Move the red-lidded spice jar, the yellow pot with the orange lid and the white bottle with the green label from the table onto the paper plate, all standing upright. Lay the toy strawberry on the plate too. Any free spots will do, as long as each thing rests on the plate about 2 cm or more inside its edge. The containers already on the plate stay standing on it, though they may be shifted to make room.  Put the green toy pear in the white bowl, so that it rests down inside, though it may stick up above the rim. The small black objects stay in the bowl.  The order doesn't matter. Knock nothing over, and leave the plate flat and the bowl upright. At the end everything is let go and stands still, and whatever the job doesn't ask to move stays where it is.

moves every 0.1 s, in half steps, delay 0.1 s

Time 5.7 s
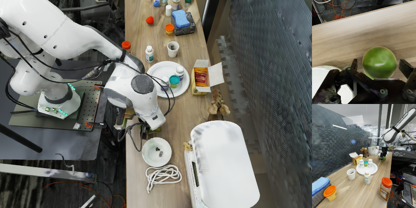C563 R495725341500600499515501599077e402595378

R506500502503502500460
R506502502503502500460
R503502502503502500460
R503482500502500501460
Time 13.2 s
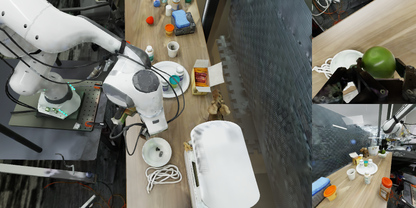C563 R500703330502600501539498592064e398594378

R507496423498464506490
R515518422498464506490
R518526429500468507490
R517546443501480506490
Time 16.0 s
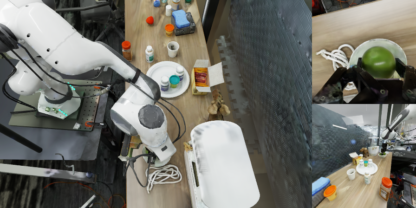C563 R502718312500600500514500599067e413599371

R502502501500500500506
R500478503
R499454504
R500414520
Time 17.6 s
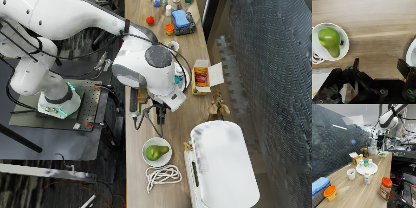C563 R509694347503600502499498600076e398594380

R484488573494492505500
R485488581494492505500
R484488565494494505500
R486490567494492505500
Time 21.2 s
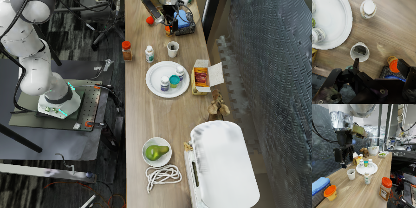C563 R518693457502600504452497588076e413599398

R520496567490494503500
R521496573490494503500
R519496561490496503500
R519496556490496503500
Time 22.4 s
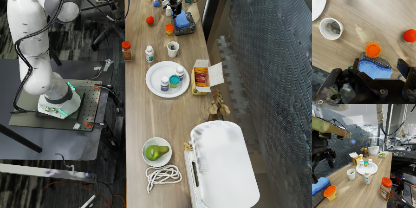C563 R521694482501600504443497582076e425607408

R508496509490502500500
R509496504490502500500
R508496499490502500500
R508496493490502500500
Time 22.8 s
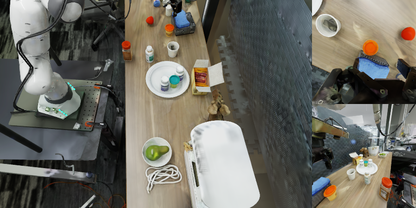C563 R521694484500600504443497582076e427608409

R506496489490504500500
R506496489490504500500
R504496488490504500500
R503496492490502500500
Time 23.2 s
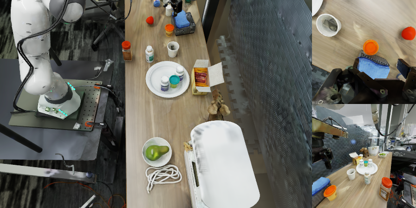C563 R522693484500600503443498582076e427608409

R504498495494502501500
hold
R504502498
R502502497
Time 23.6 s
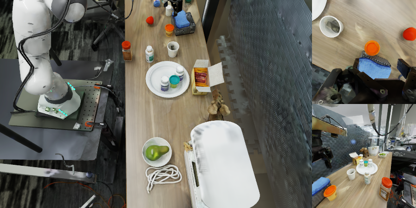C563 R522693484500600500444500583076e428609410

hold
hold
hold
hold
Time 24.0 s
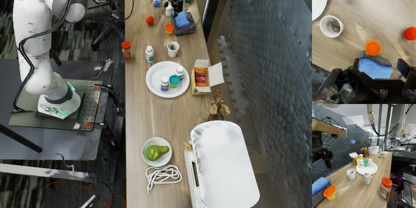C563 R522693484500600500444500583076e428610410

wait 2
R498526499500512500500
R498556499500524500500
R497584500500534500500
R500602503501542498500
R502588504502534497500
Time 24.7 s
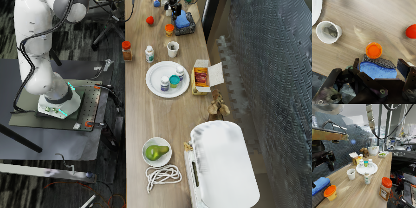C563 R522700483499600499455501589076e429611411

R502588504502532497500
R502586504502532494500
R502568501502526494500
R500564503502516497500
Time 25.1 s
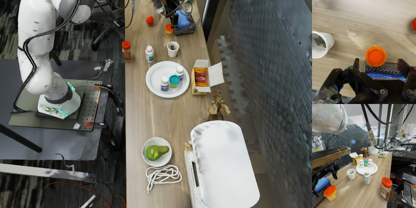C563 R522713483498600499470501596076e432613413

R500558503502508497500
R502542501502504497500
R502526501
R502514501
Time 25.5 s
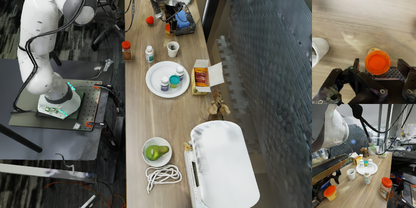C563 R522720483498600498475501597076e434615414

R502506501
R502504501
R502504501
R498504499502500497460
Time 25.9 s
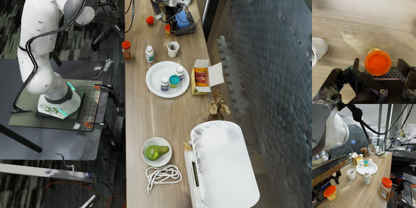C563 R522721484499600499475501597076e434616414

R497504498502500497460
R496502495501500498460
R496498495500500500460
R496494495500500500460
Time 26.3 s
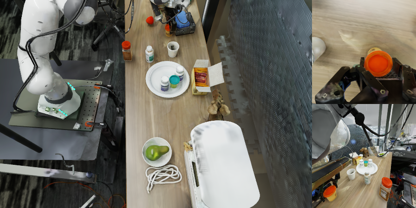C563 R523723484500600500475500597053e434616414

R496492495500500500460
R495474496500500500460
R494456498500500500460
R492426497
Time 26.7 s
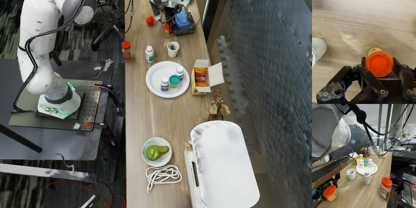C563 R522721484501600500475500597051e433614414

R488400496499502502490
R489386472499514504490
R490380453501526506490
R494408431502532507490
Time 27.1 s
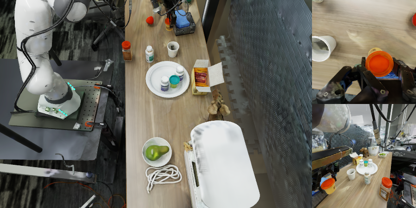C563 R522708481503600499479502598051e428610411

R496440418502534507490
R492468410504532508490
R486490438503524510490
R485496439504524508490
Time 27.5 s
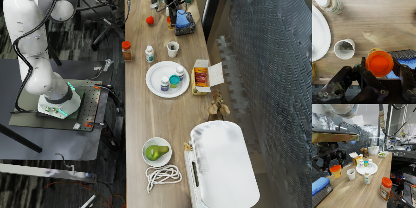C563 R524697468504600498495502600051e423605406

R485498437504526508490
R487496426505530506490
R490494446506522505490
R491494444506522505490
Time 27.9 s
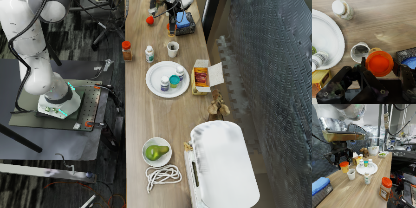C563 R524697457502600497508503600051e420602403

R494496441508526503490
R495498429508530503490
R497498450508522503490
R498498446509522502490
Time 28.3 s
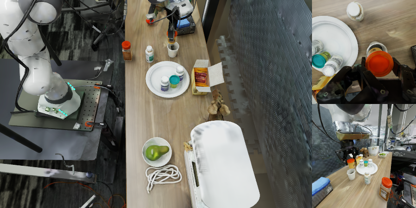C563 R524697446501600496519503598051e417600400

R499498444509524502490
R498498439507526500490
R498496452507520500490
R500496460507518500490
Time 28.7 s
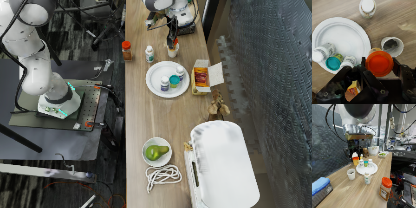C563 R524697433501600496533503594051e415599396

R500498470509516502490
R501498476509514502490
R503498480509512502490
R503498485507508500490
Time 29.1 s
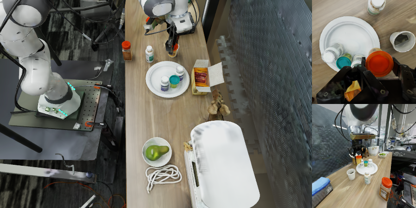C563 R524697426501600497540503592051e413598394

R502498491507508500490
R502498497507506500490
R502498497506506502490
R502496497506506502490
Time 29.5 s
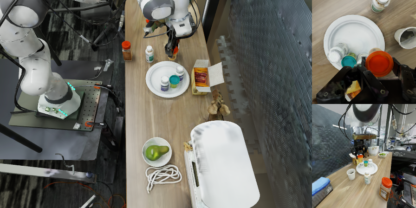C563 R524697422501600497543503590051e412597393

R505496496507506500490
R504496501507504500490
R504496505507502500490
R503496512507502500490
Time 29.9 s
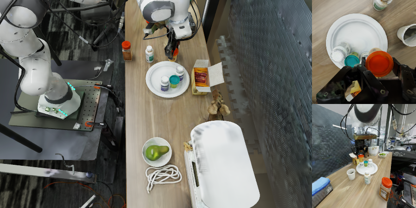C563 R524697419501600497546503589051e412597393

R504496515507500500490
R504496515506500502490
R504496515506500502490
R505496514506500502490
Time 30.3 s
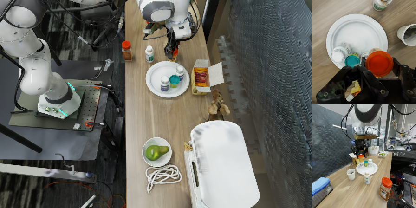C563 R523697419501600498546502589051e411597393

R506496509
R507496508
R506498505
R506500502
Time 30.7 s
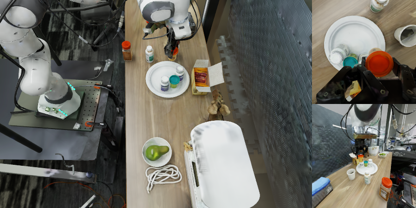C563 R524697421501600500547500588051e411597393

R503502500
R503504500
R501504498
R500504500
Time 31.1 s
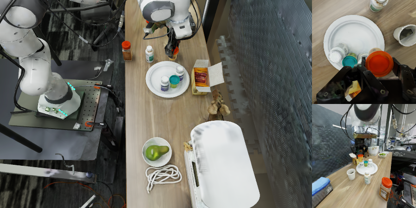C563 R524696421501600500546500589051e411597393

hold
hold
hold
hold
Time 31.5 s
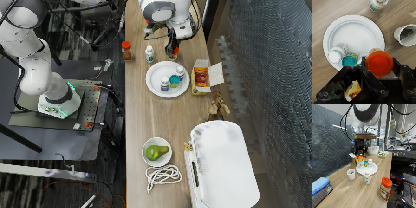C563 R524697421500600500546500589051e412597393

hold
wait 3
R501520498
R504540495
R504568495
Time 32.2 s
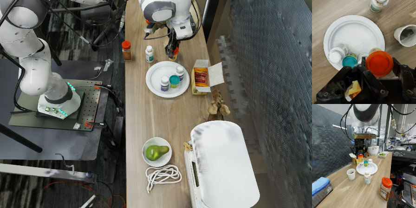C563 R524697421499600500546500589051e413598393

R505584496
R506572499
R504566498
R504554498499498494490
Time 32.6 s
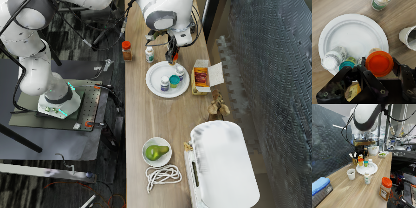C563 R524707421497600500546502589051e417599394

R502548497500498493490
R502542497500498493490
R501538496499498494490
R501532496
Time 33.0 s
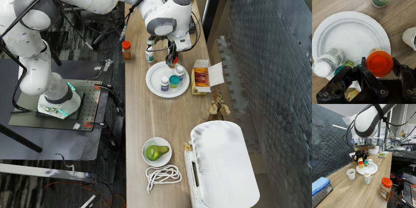C563 R524714421498600500546501589051e419601394

R502528497499500494490
R502520497499500494490
R502520497500500493490
R501522496500500493490
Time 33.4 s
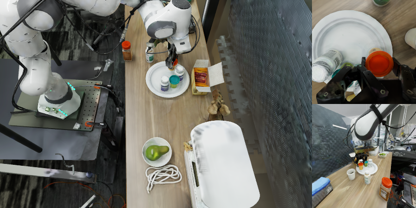C563 R524717421497600500546501589051e421601395

R501524496499500494490
R501520496
R501514496
R502510497499500494490
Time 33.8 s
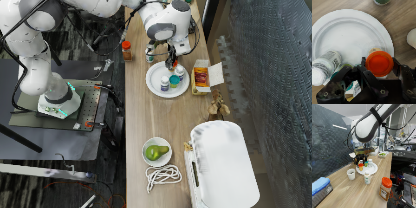C563 R524720421497600500546501589051e422602395

R502506497500500493490
R502506497500500493490
R501506496499500494490
R498504496
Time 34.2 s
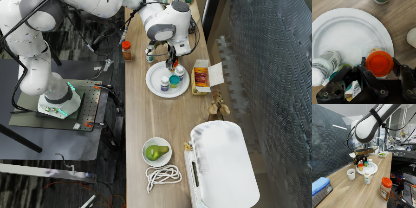C563 R525720421498600500546500589051e422602395

R498502496
R498498496
R498496496
R498496496
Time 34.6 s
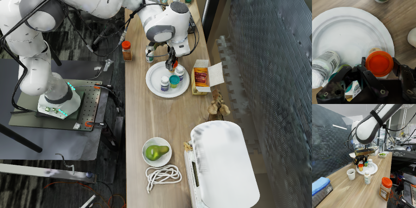C563 R525721421499600501546500589051e422602395

R498496496
R498496496
R498496499
R498496499
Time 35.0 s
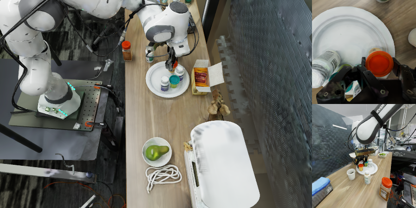C563 R525721420500600500546500589051e422602395

hold
hold
hold
hold
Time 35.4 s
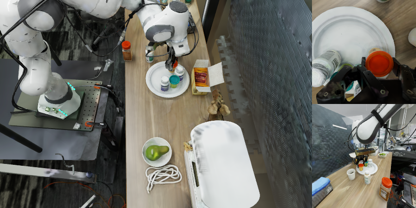C563 R525720420500600500546500589051e421602395

R499502502500500500521
R499502502500500500521
R499502502500498500521
R500500500500498500515
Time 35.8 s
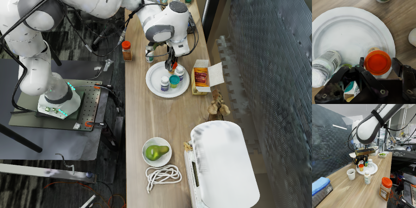C563 R525721420500600500546500589061e421601395

R500478503500500500506
R499458504
R493426527500498503500
R486404547502498507500
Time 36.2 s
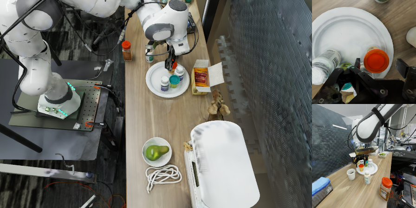C563 R525718421501600500546500589071e420601395

R479416572503496512500
R476438589507496515500
R475462601508496516500
R485484581508498516500
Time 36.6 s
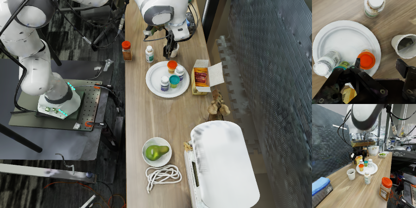C563 R522705429498600499544501590071e415599395

R487496582508498516500
R488504588510498517500
R488510601510498520500
R493510587511498518500
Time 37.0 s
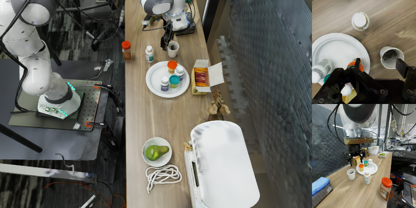C563 R518703440494600501542502591071e416599397

R492510591511498518500
R492508596510498520500
R489506606512498521500
R492506591510498520500
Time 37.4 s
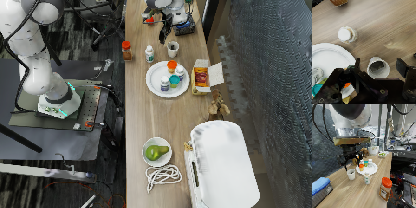C563 R515704451488599503540502592071e419601400

R491506593510498520500
R490506597512496521500
R489506606512496521500
R494506590511498518500
